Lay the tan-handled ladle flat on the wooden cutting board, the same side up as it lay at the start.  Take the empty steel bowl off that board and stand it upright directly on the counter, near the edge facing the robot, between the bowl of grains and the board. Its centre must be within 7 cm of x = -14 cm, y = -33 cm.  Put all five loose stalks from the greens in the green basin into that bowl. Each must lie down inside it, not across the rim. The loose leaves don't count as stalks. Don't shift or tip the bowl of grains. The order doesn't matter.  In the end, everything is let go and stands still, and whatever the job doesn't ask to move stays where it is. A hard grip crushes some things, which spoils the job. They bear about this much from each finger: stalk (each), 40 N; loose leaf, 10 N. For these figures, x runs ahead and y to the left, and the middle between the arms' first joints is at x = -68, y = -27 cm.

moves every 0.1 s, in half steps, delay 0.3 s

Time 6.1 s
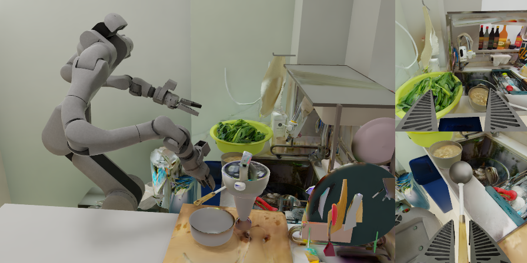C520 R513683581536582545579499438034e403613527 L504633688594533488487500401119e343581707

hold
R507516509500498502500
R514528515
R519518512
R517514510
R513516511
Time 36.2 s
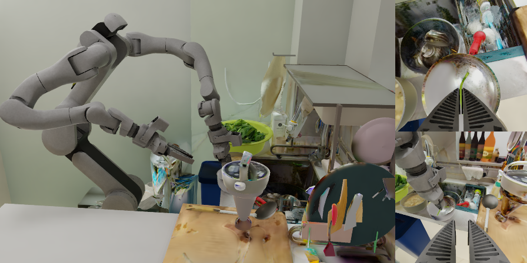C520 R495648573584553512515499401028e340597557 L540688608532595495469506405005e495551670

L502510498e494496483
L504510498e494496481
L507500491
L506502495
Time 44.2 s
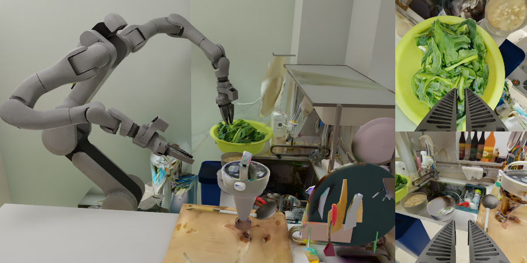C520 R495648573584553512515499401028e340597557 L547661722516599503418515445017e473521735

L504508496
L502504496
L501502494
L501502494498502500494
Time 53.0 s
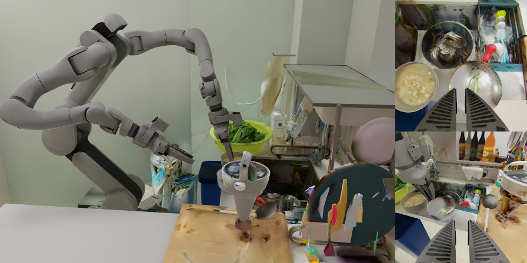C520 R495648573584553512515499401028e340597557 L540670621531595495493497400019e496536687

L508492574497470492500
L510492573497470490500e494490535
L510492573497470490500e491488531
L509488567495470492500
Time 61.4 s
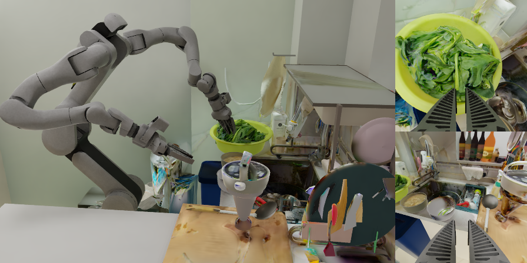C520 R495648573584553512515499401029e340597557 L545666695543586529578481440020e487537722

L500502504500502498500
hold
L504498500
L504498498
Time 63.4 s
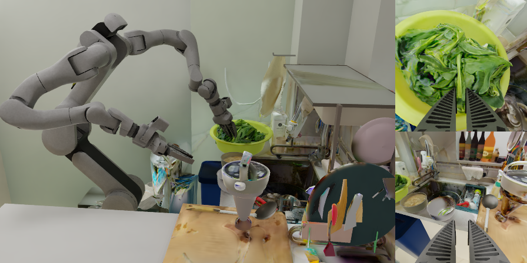C520 R495648573584553512515499401029e340597557 L548674699545585529577480439020e488542723

L500510502
L500508500
L498506500
L496504500500498502494
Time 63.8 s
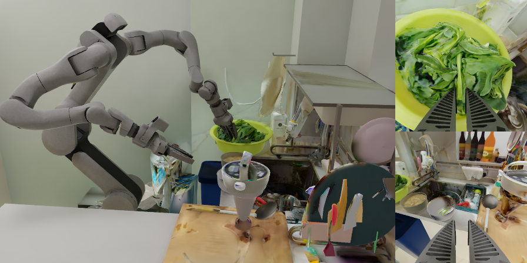C520 R495648573584553512515499401029e340597557 L549675700545585529577480439020e488543723

L496504500500498502494
L498502502500498500490
L496502502500498500492
hold
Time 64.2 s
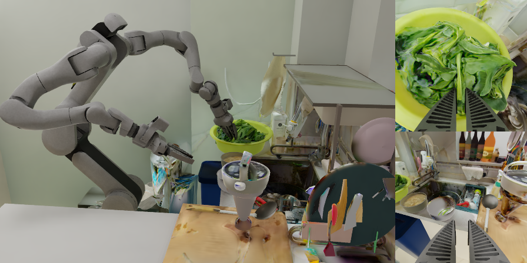C520 R495648573584553512515499401029e340597557 L549676700544585529577480440017e488543723

hold
hold
hold
hold
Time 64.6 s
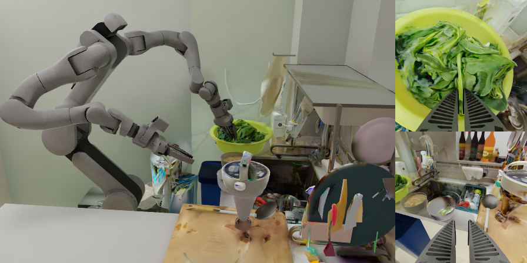C520 R495648573584553512515499401029e340597557 L549676700544585530578480440009e488543722

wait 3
L502494498
L504486496
L507480493
L511476491
L511472491
L511470491
L511480493
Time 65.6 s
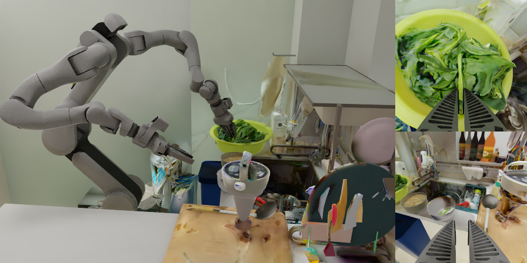C520 R495648573584553512515499401029e340597557 L549674700543585530578481441009e488542722

L510490497
L506496499
L506496499
L506496499
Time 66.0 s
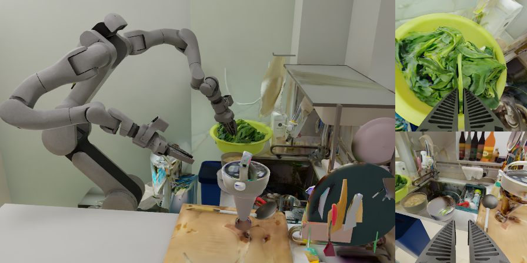C520 R495648573584553512515499401029e340597557 L549671698543585530578481441009e488540722

L506496499
L506496499
L504496500
L504498500
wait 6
L501480492
L502462486
L500456466500506502500
L495462450500510504500
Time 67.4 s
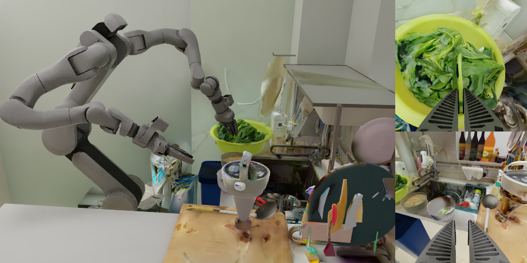C520 R495648573584553512515499401029e340597557 L550669698544585530578481440009e488539722

L489482437501518508500
L485502431501522510500
L480510430501524512500
L479512432501524512500
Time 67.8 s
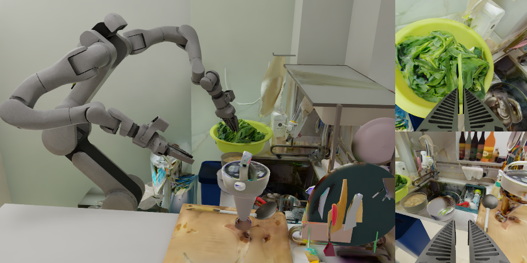C520 R495648573584553512515499401029e340597557 L550662691544585528575482436009e488534720

L479512432501524512500
L479514432501524510500
L479514434501524510500
L477514432501524512500
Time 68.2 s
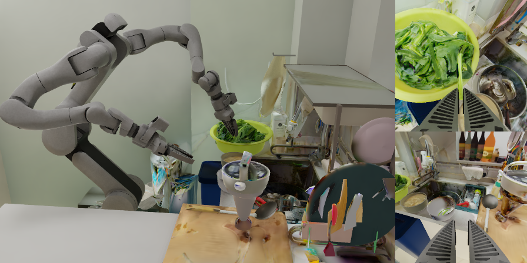C520 R495648573584553512515499401029e340597557 L548663677543588521564487424009e490533715

L479512432501524512500
L479514432501524510500
L479514432501522510500
L477514432501522512500
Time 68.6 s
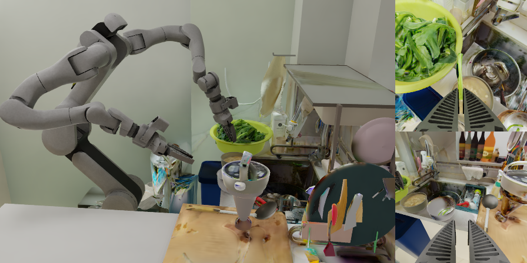C520 R495648573584553512515499401029e340597557 L545665663539591514550491414009e492532709

L479514432501524512500
L479514432501524512500
L477514432501524510500
L477514432501524510500e508518465
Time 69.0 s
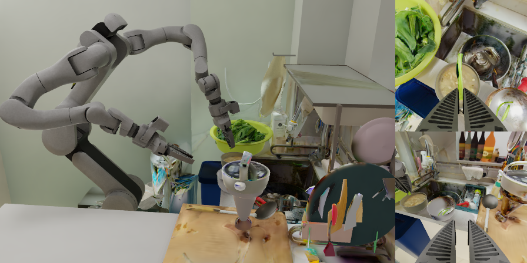C520 R495648573584553512515499401029e340597557 L542667649535593508536495407009e494533702

L477514432501524512500e508520463
L479518436503524512500
L477516434501524510500
L477514432501524510500
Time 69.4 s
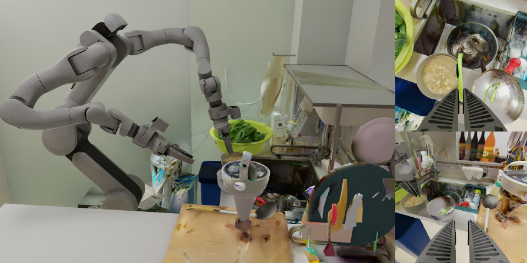C520 R495648573584553512515499401029e340597557 L539669635530595503519497402009e496534694

L476514430501524512500
L476516430501524512500
L478534442501520510500
L481550454501516508500
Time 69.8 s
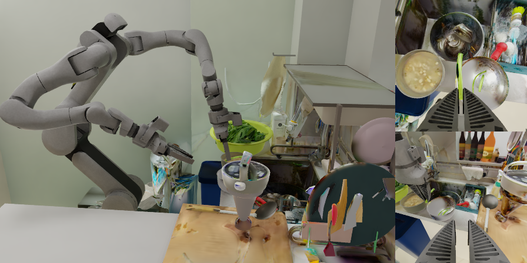C520 R495648573584553512515499401029e340597557 L536671622523597499503498400009e496538685

L487560475500508504500
L491558493e501548486
L494548501e500542496
L492530505
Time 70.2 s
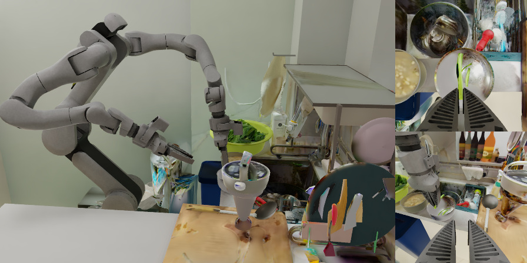C520 R495648573584553512515499401029e340597557 L534678611518598497490498401009e496543674

L494524503
L498524500
L496524502
L496520500
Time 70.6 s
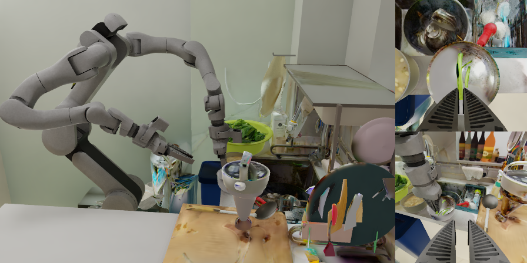C520 R495648573584553512515499401029e340597557 L533686610517598497490499401009e496550673

L498518502
L498516502
L498514502
L498512500
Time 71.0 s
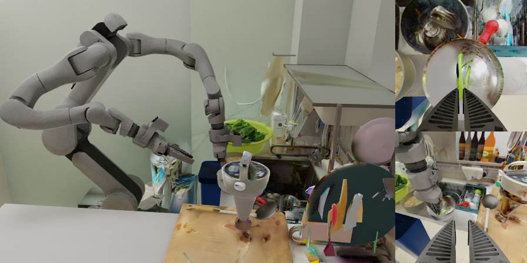C520 R495648573584553512515499401029e340597557 L533690610517598497490498401009e495552671

L498512502
L498510502
L498506502500500500513
L498504502500500500513
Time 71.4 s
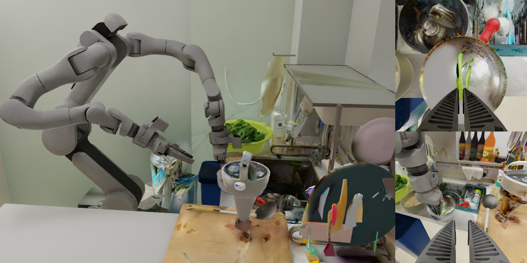C520 R495648573584553512515499401029e340597557 L533692610517598497490498401009e495554671

L498502502500500500509
hold
hold
hold
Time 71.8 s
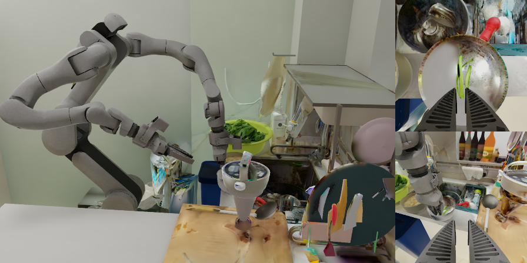C520 R495648573584553512515499401029e340597557 L533693610517598497489498401020e495554671

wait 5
L500452504
L501406508
L512386519
L520394532500494498500
L525428550498486498500
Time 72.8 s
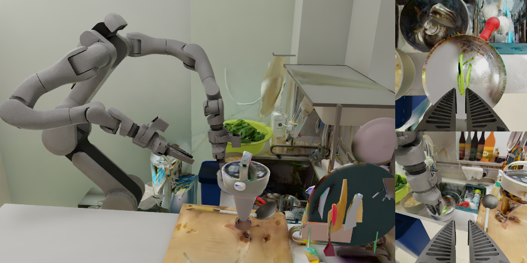C520 R495648573584553512515499401029e340597557 L532688611517599497489499401021e496551673

L531460561496480498500
L530480569496478498500
L530484569496478498500
L529486567496478498500
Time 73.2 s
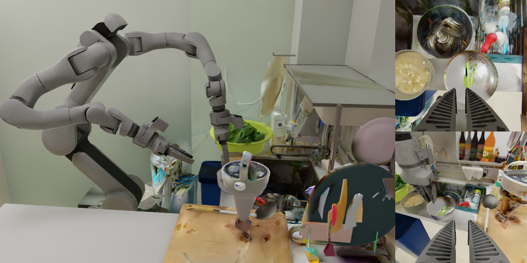C520 R495648573584553512515499401029e340597557 L535671618518598496495497400021e497539684

L529486567496478498500
L529486567496478498500
L529486567496478498500
L527488565494480499500
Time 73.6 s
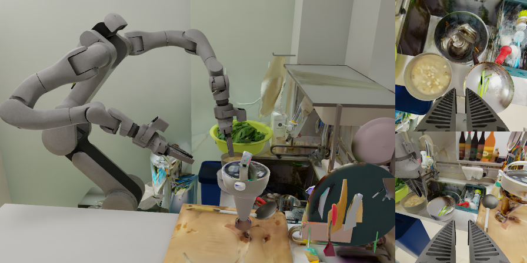C520 R495648573584553512515499401029e340597557 L540668632520598497509495401021e496537696

L527488565494480499500
L529486567496478498500
L529486567496478498500
L527488567496478498500e481504550
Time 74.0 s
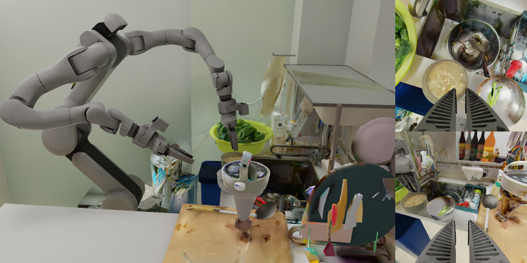C520 R495648573584553512515499401029e340597557 L546666645522598497523491403021e494535706

L527488567496478498500e481508550
L526492570496480498500
L526492570496480498500
L530488569496478498500
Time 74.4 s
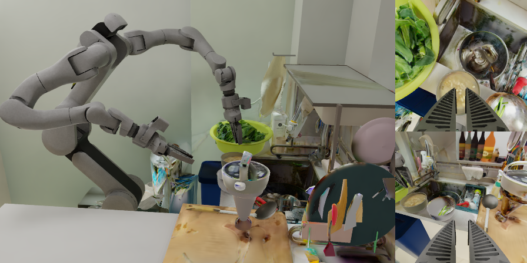C520 R495648573584553512515499401029e340597557 L551664658524597497537488408021e490535716

L532488569496478498500
L529488563496480498500
L522490554496484498500
L519492542496486500500
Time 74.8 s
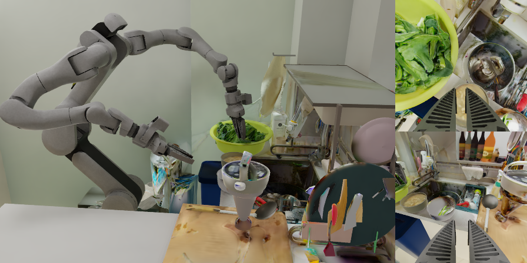C520 R495648573584553512515499401029e340597557 L556662671525597498550485414021e487536723

L509494523498492500500
L508494517498494500500e493506513
L510494519498494500500
L505502526500494500500
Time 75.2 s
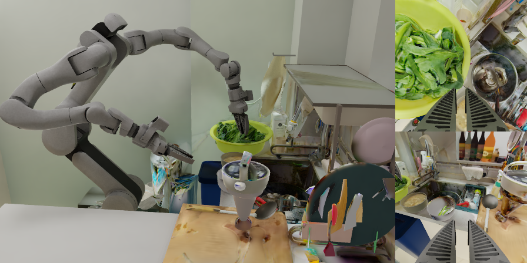C520 R495648573584553512515499401029e340597557 L560661681526597498558483420021e484536728

L504500520500494500500
L503498514
L503498512498496500500
L503498512
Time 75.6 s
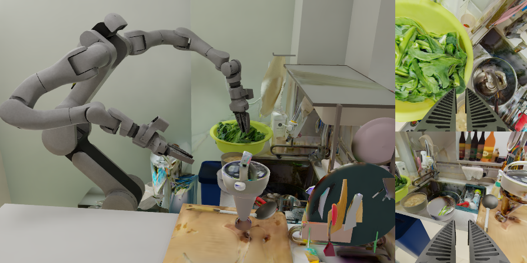C520 R495648573584553512515499401029e340597557 L562660684526596499561482423021e483537729

L505498510498496500500
L505498508
L503496506
hold
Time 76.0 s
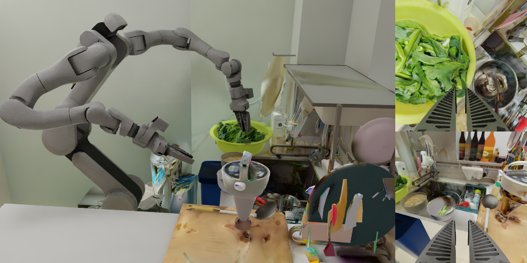C520 R495648573584553512515499401029e340597557 L563660687527596499563482424021e482537730

hold
hold
hold
hold
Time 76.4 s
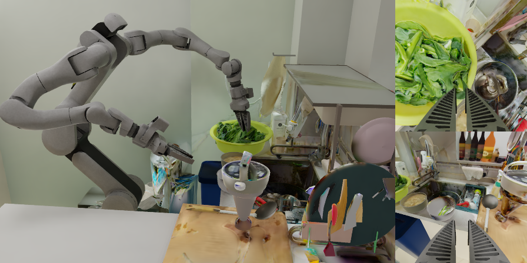C520 R495648573584553512515499401029e340597557 L563660688527596499564481425021e482537731

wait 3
L506520499
L510536501500498500500
L506542499
L502532500
L502526502
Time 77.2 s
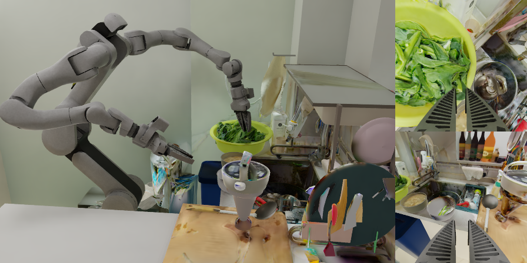C520 R495648573584553512515499401029e340597557 L565661688527596498564481426021e483537730

L504524502
L504522502
L502518502e502522500
L500516502e500522502
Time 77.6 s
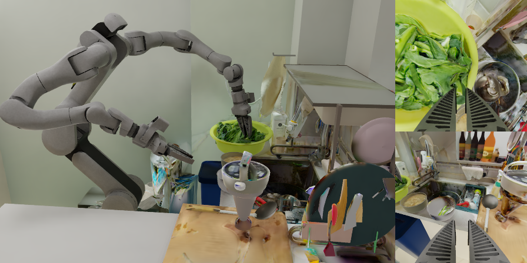C520 R495648573584553512515499401029e340597557 L566667688527596498565481426021e484540728

L493524507
L496518504
L502514500
L502510498
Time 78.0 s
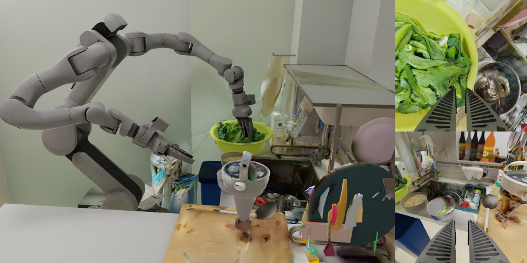C520 R495648573584553512515499401029e340597557 L566669688527596498564481426021e485543728

L502506500
L500504500
L500504500500500500494
L500504500500500500494
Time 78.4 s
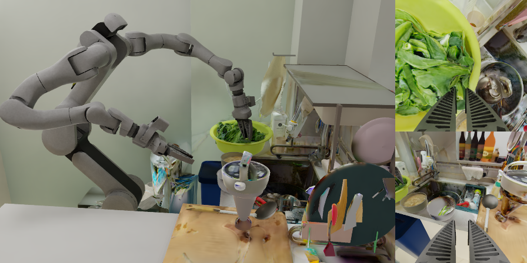C520 R495648573584553512515499401029e340597557 L566671688527596499565481426021e485544727

L500502500500500500490
L500502498500500500494
hold
hold
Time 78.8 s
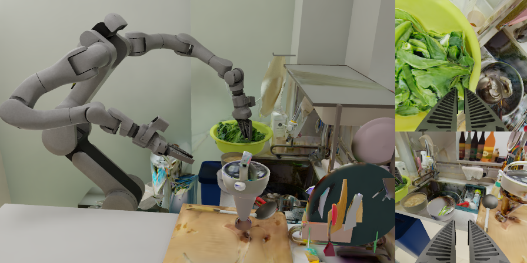C520 R495648573584553512515499401029e340597557 L566672688526596499565481426014e486544727

hold
L502500502500500500505
hold
hold
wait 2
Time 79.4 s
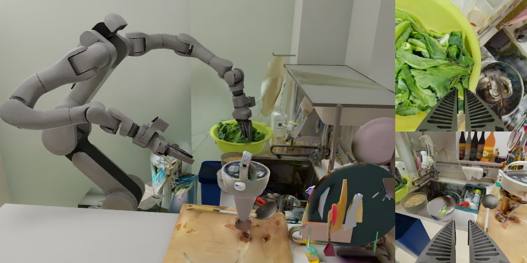C520 R495648573584553512515499401029e340597557 L567672688526596499565481426013e486544727

L494478499
L490458499
L491442487500500498500
L491438477502502498500
L485462455504510496500
L481486440505516493500
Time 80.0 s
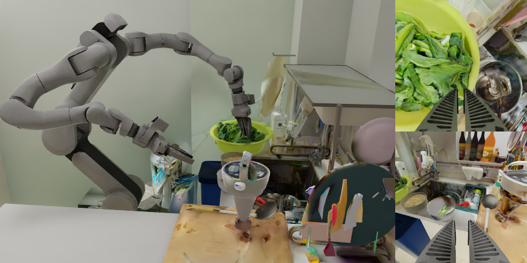C520 R495648573584553512515499401029e340597557 L565667687526596499564481426013e484542728

L475502434507518493500
L475506432507518493500
L475508432507518493500
L475512432509518493500
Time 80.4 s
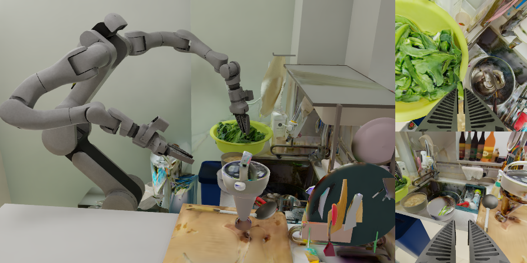C520 R495648573584553512515499401029e340597557 L562661678529596499557482420013e484539728

L473512433509518493500
L470512431507518493500
L471512433507516493500
L471512433508516495500
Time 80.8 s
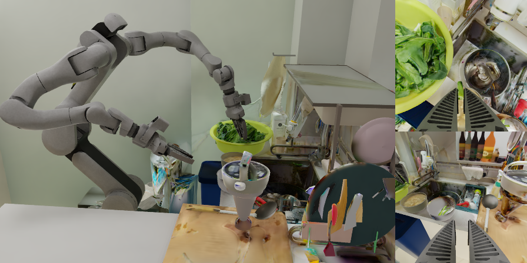C520 R495648573584553512515499401029e340597557 L558663665535594500546483413013e488540723

L471512433508518495500e524484439
L473512433507518493500e521480431
L482498425507518491500
L480502426507520491500
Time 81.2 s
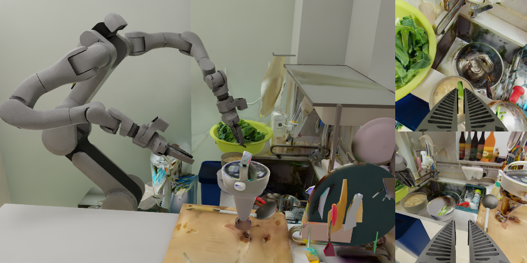C520 R495648573584553512515499401029e340597557 L552666652539592501535487407013e492541714

L474508430507520493500
L471512433507518493500e510490425
L473512435507516493500e507486417
L478502428507518491500
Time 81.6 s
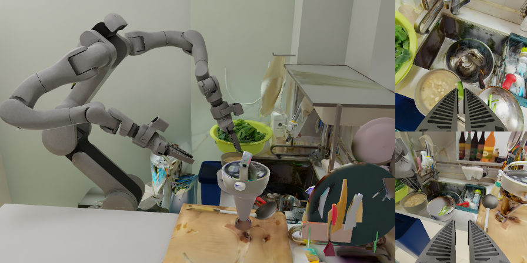C520 R495648573584553512515499401029e340597557 L548667638544590500521490403013e495539701

L478504430507518493500
L477510432507518493500
L478526440507516493500e491502416
L478540448505514493500e487508413
